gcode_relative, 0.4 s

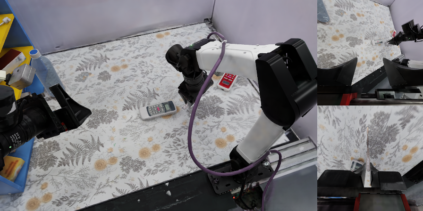R 271 -242 63, 17 -30 -94, -92 -40 -4, 12. L 217 116 232, 69 -53 -48, -29 -82 49, 84. Camera -137 3 702, 55 -17 -82, -31 -95 0

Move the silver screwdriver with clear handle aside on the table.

T1 G91 G1 X1.1 Y-26.5 Z-11.7 A1.4 B1.6 C-12.3 S0.0
